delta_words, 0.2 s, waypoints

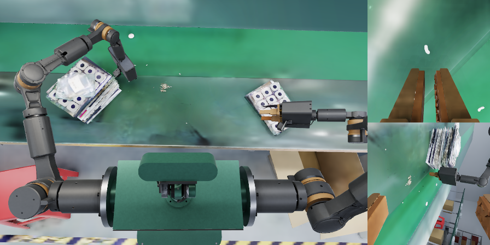R 295 856 324, -92 37 13, -37 -93 5, 48. L -245 1071 602, 0 100 0, -59 0 81, 5. Camera 1122, 1 94 33, 100 -1 0

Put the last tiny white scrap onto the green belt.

R right 0 close 1 L right 10 away 10 cw 3 open 13
